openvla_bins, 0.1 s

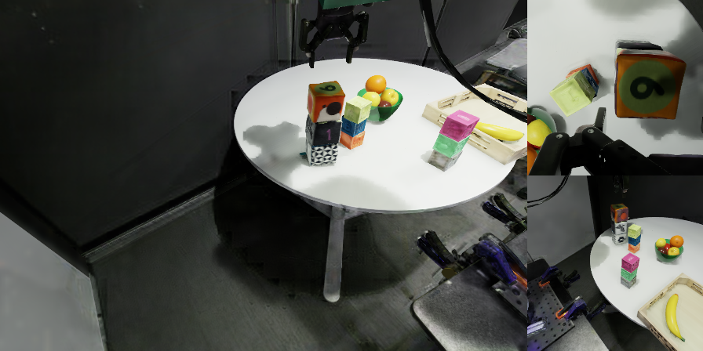R 162 -269 620, 8 69 72, -99 14 -1, 88. Camera 564, -8 -70 -71

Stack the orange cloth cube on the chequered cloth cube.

128 128 128 128 128 128 255
